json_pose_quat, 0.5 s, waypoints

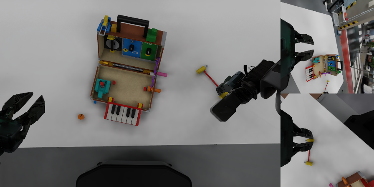R 448 -303 20, 1 0 -100, 71 71 0, 14. L 398 272 198, 69 -19 -70, -26 -97 0, 25. Camera 303 -1 843, 17 -1 -98, 2 -100 2
{"right": {"position": [0.448, -0.303, 0.020], "rotation": [0.004, 0.383, 0.924, 0.000], "gripper": 0.014}, "left": {"position": [0.398, 0.272, 0.198], "rotation": [0.052, 0.914, -0.121, 0.384], "gripper": 0.025}}

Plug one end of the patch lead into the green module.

{"right": {"position": [0.446, -0.303, 0.020], "rotation": [0.003, 0.384, 0.924, 0.000], "gripper": 0.029}, "left": {"gripper": 0.026}}
